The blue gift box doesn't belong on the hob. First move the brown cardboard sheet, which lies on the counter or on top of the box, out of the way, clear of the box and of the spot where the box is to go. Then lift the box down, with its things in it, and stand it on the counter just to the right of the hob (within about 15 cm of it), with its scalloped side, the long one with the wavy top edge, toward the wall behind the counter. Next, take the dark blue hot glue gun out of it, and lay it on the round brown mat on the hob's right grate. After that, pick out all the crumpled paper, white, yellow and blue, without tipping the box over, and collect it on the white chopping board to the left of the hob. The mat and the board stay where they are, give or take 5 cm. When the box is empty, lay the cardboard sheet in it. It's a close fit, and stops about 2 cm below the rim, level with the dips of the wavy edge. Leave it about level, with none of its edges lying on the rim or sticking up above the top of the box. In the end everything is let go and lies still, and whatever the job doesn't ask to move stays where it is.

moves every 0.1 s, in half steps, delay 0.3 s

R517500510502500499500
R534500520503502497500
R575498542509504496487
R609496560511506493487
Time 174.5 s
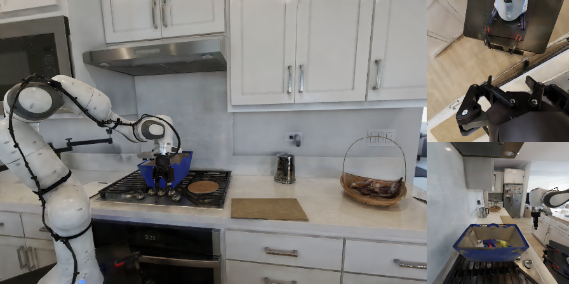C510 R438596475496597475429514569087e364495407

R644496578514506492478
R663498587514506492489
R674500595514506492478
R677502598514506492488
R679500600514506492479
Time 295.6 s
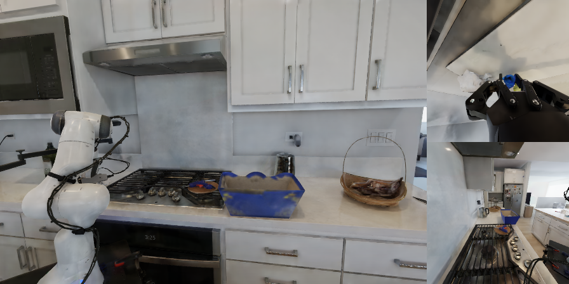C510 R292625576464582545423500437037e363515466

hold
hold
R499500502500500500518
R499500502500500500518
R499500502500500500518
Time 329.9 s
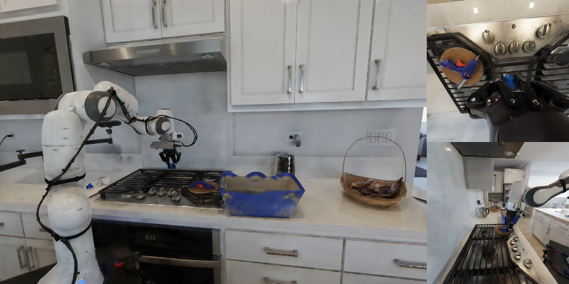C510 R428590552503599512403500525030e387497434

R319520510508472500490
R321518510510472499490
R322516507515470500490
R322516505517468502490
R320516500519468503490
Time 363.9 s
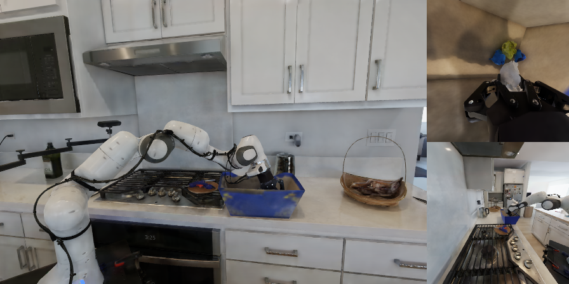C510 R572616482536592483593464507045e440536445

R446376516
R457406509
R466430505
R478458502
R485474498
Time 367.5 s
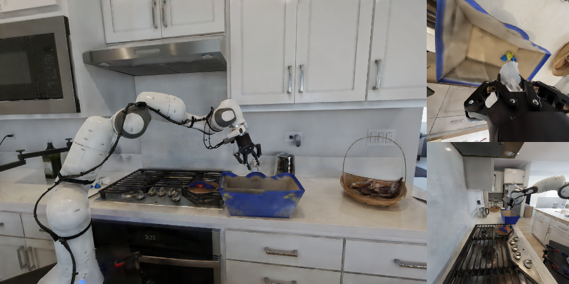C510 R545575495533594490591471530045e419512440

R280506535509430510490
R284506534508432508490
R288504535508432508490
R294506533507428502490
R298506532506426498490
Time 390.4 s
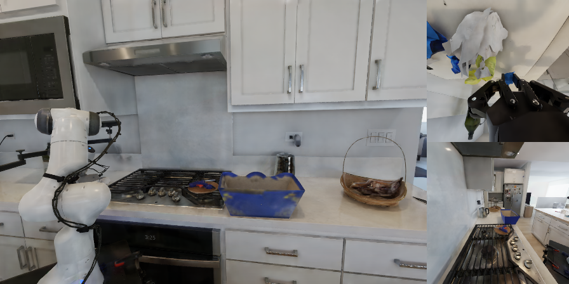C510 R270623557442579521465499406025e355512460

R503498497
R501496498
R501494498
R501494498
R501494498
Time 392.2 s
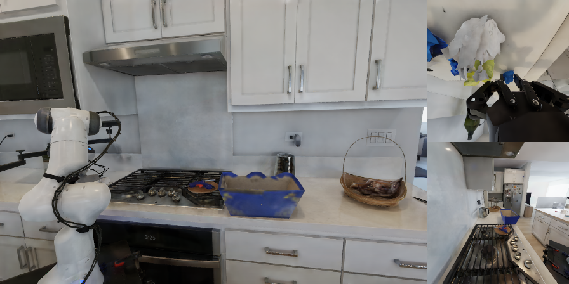C510 R271623556442579521464499407037e355511459

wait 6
R512482497
R523464492
R549430483
R574402468
R611396457493516498500
R641400447486532495500
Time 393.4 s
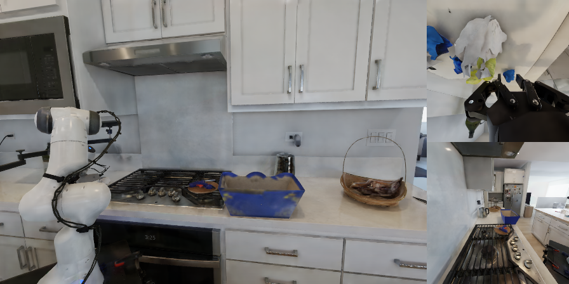C510 R272621557442579523464500407043e356510457

R667424436479552491500
R682442430475564490500
R689454426475572490507
R692458429475576490507
R693460433475578490507
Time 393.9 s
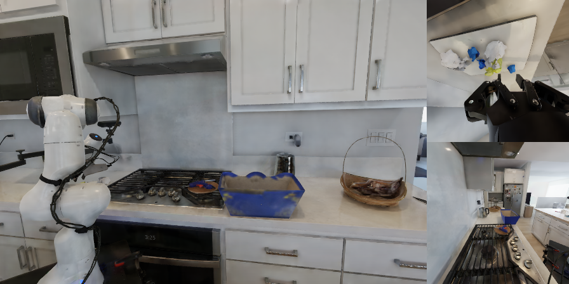C510 R293604555447580529449498414043e364500441

R692458435477580492500
R690460436477580492500
R687460434476580494500
R688460436476580494505
R685462439477580492505
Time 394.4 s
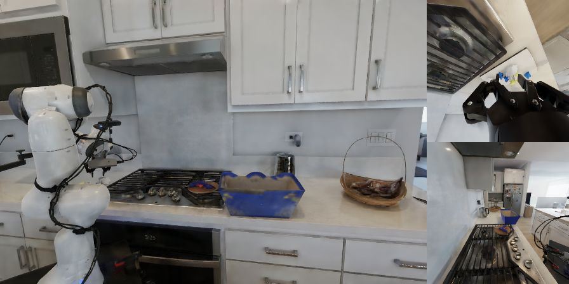C510 R331596545470588537413492451052e371494417

R683464442477580492506
R681466442477580490500
R680468447480576495500
R681470449485572498500
R680470453490568501500
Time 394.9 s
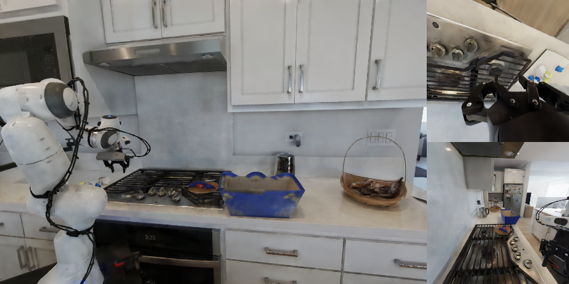C510 R364590537490593535401492494058e370494402

R682472454493566504500
R682474454495564505500
R681474457495564505500
R682474461495562505500
R681474463495562505500
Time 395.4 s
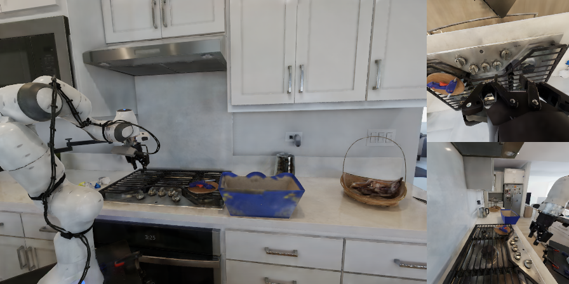C510 R399585528504595530407493536059e365496397

R683478466496562507500
R684482470494562508500
R687486474494562508500
R690486475494562508500
R693488478494562510500
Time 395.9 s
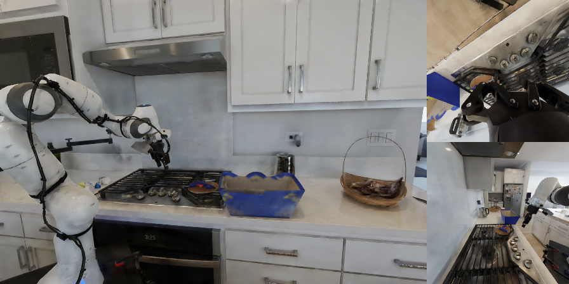C510 R433580519512595528428490568059e365495400

R695490478492562510500
R697494479494560508500
R700498481493556504500
R702502482494552500500
R703506484493548496500
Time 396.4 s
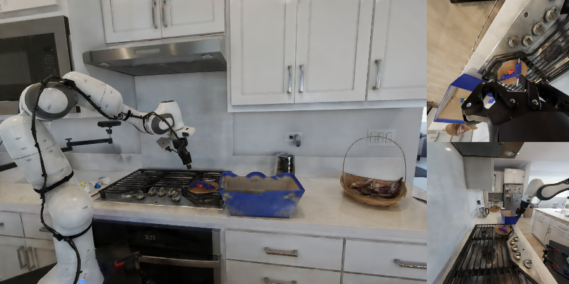C510 R467577511518596522458487590059e374494410

R705508484494544491500
R705510486493544489500
R709510487495542489500
R712512488495542487500
R714512487495542487500
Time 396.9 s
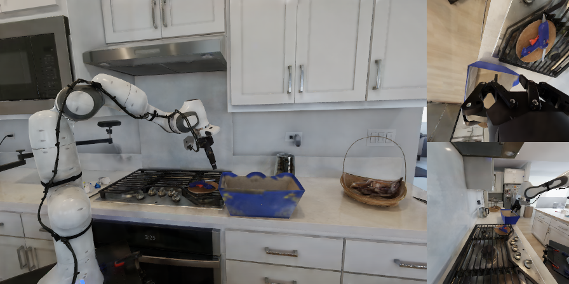C510 R502576504526595515485489598059e390495422

R716514489495544487500
R700518491495542487500
R686522491495538487500
R648540496494530491500
R616556501494524493500
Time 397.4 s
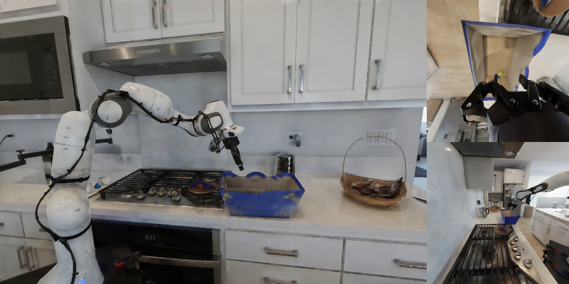C510 R536577497536593506509490599059e409503433

R576562505495516497500
R548562508495512497500
R529540509495508497500
R521520509497506497500
R519506508497504497500e516516504
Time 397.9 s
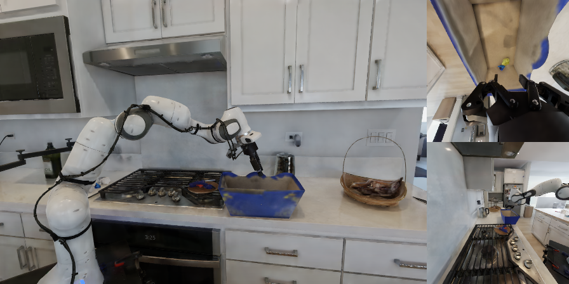C510 R558585495540592500522490597059e424515440

R517500508497504497500
R514502507
R512506507
R508508506
R505508505
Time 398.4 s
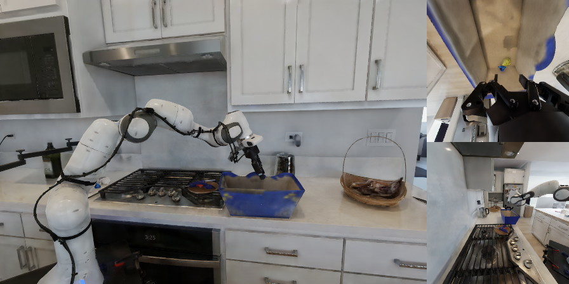C510 R559588495541591499523491597059e426518442

R502504501
hold
hold
R498498499
hold
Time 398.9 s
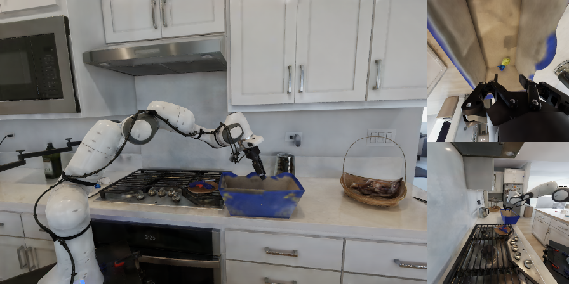C510 R561589496541591497525492597059e428519442

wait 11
R500502500507498504500
R502502501517498510500
R513526503520496513500
R526550504522496515500
R539582508515496511500
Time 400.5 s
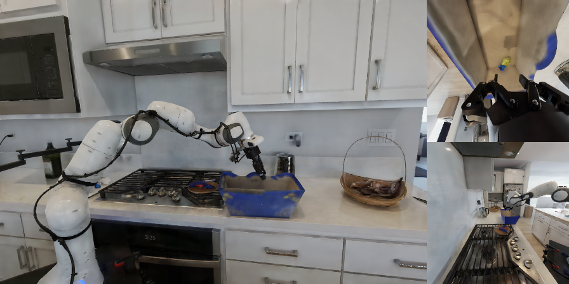C510 R561589496540591498525491596059e429520442

R550606516512496505500
R556612525509496502500
R557608528508496498500
R555590527507496496500
R552574524507496496500
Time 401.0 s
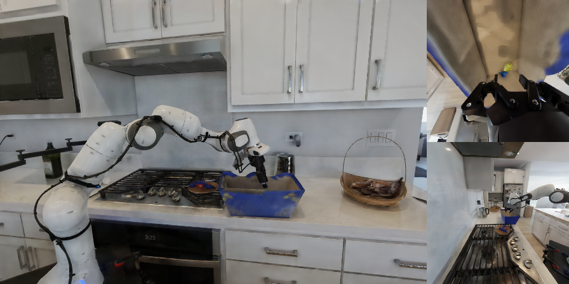C510 R563601494533594504527486595059e433524440

R549558522507496496500
R547548521507496496500
R545544521507496496500
R542544520507496496500
R540542520507496496500
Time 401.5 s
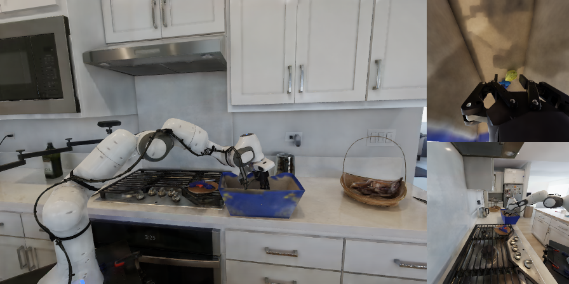C510 R569619496532595505527486595059e441536443

R539540521507496496500
R534526518507496494500
R527512518507496494500
R522502515507496496500
R520496513507496496500
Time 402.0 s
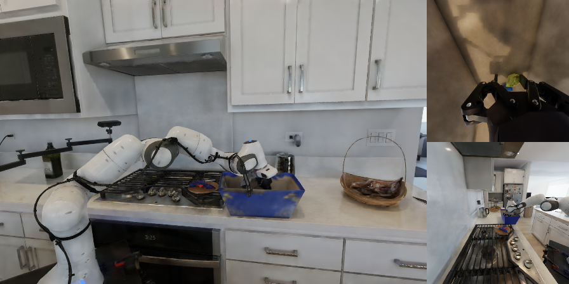C510 R572627497532595505527486595059e444543444

R518494514505496497460
R516496512505496497460
R513500511505496497460
R510502508503498497460
R507504502502498499464
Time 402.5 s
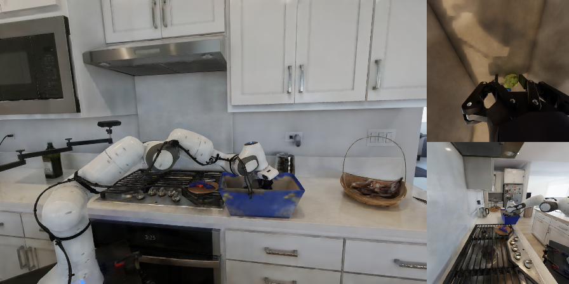C510 R574627498533594506526485595051e445545445

R504502501500500500471
R500502500500500500471
R498502499500500500471
R498502499
hold
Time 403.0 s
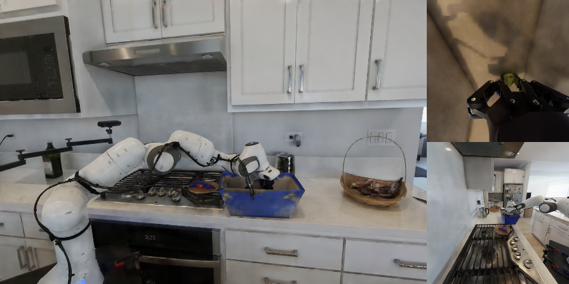C510 R575627499534594508524483595029e445546445

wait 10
R489480497
R482460494
R471428493
R463398491
R452358490
R441332489
R432314487495500505490
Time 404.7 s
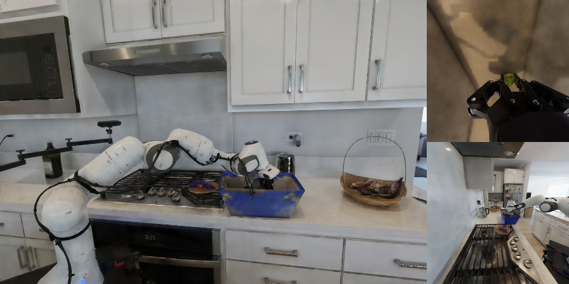C510 R575624499535593509524482595029e444543444

R428306486496500507490
R421326490496500507490
R418352495495500505490
R397398510494494508490
R379434521491488513490
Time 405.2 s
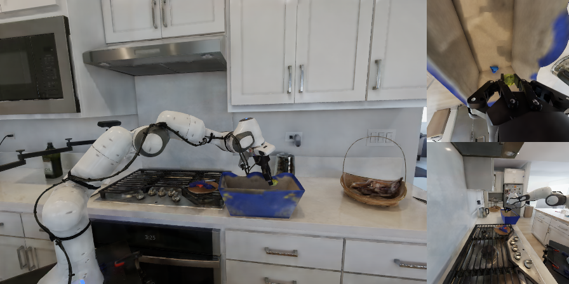C510 R569594498536593510524481595029e436528441

R349470540489480515490
R327492549488476518490
R311502554486472518490
R301504552486472518490
R300502548486472516490
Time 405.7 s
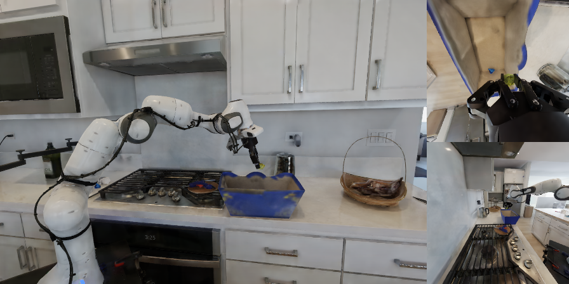C510 R549577506530595512516483597029e424515439

R301500544486472516490
R304502543486472516490
R308502542486472516490
R310504541488470516490
R313506543489470515490
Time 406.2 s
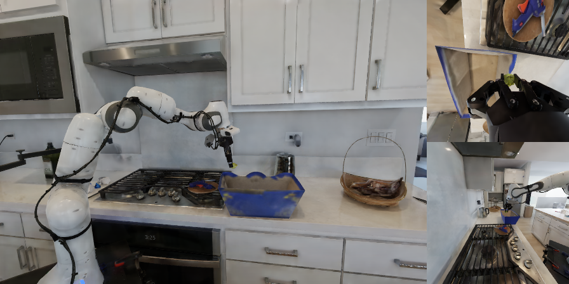C510 R518580520518598512500488599029e412506438

R313508543492464508490
R314510540495458503490
R314514538498454499490
R318516539501452496490
R320518539501452496490
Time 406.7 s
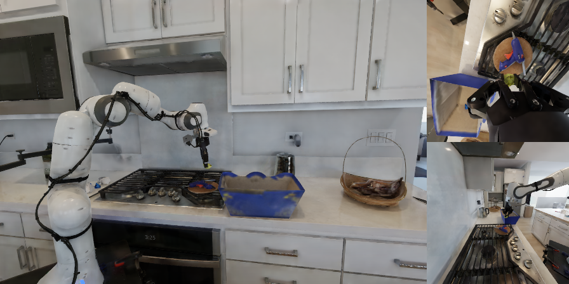C510 R483583533507599509479493598028e400501436

R322520538503452495490
R324520540503452495490
R326520539503450495490
R328518537503450495490
R327516535505450495490
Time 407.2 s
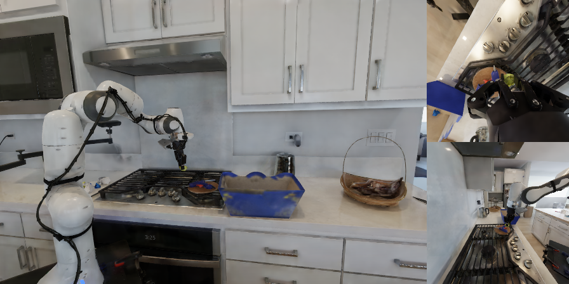C510 R447589543504599510449494586028e389497433

R326514529505450495490
R323512526505450495490
R321508518507450494490
R322506514509450494490
R322504505513454495490
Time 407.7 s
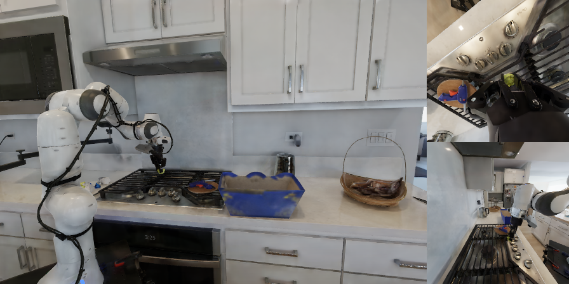C510 R413595551502599512424494564028e382496432

R322502499519456493490
R322498491523458494490
R322496483525458493490
R322494474525460493490
R322492468525460493490
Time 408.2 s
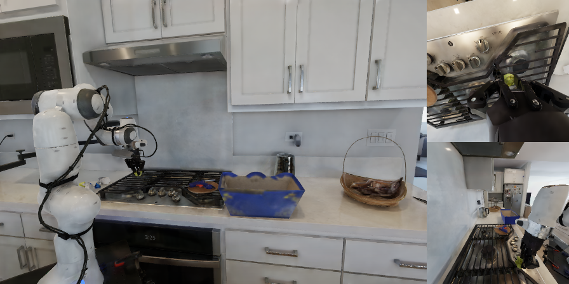C510 R376599555500598519407493536028e375495429

R323490464525460493490
R323488462525460493490
R324488461525460493490
R325488463525462493490
R324488466525462493490
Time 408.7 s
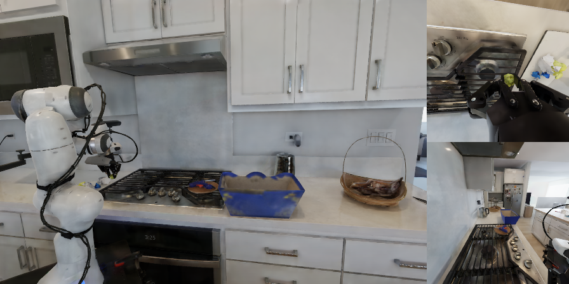C510 R340601550495594533401492509028e368495423

R320490467526464495490
R325502480524464498490
R343512494520466499490
R387512509513476503490
R411524540506488507490
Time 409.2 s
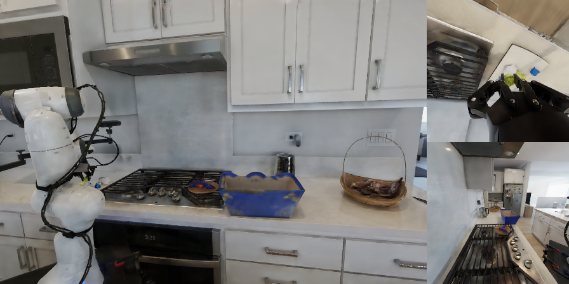C510 R307601541489589545402498480028e364495422

R425536561502496508490
R436558579500502508490
R447578590498504507490
R460582583497506505490
R469580570499506502490
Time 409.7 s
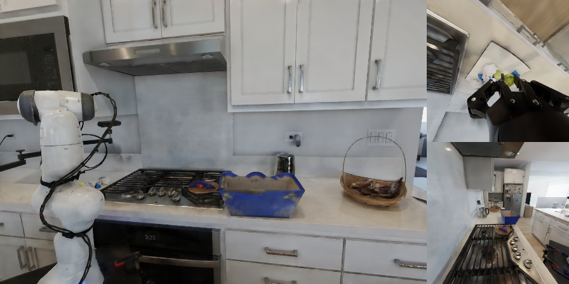C510 R287608540483585550407502464028e367498437

R477566556501508502490
R483552544504508501490
R487528538506508500490
R490508534506508498490
R494494533506508498490
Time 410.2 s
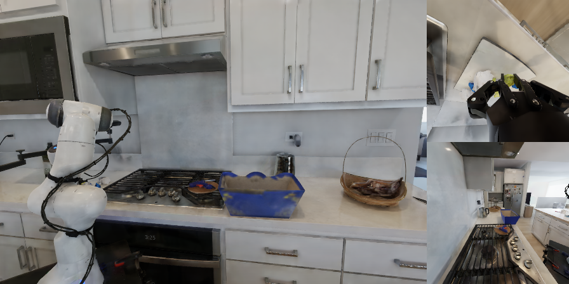C510 R283622546481586547407499464028e370506455

R496490532506508498490
R497490530506508498490
R499492529506508498490
R498492525506506498490
R498496517
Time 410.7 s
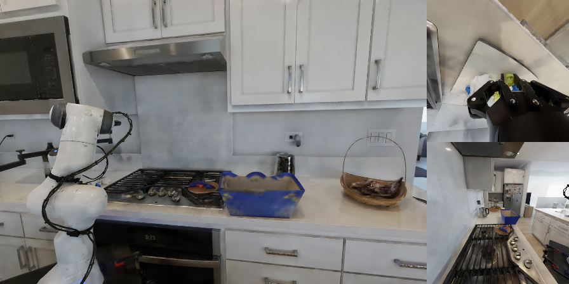C510 R282625548481586547406498465028e369508459

R498498509
hold
hold
hold
hold
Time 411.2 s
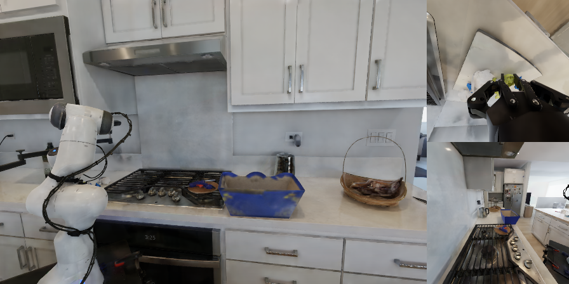C510 R282624551483585550406500467028e368509460

hold
R501500498500500500518
R501500498500500500518
R501500498500500500518
R501500498500500500511
hold
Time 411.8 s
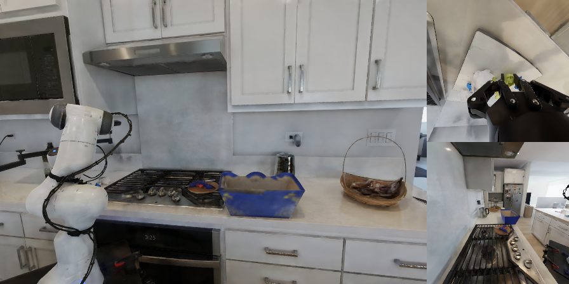C510 R282625551483585550406500467031e368509460

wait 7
R505480488
R507462480
R517426462
R528396447
R555392450498502499500
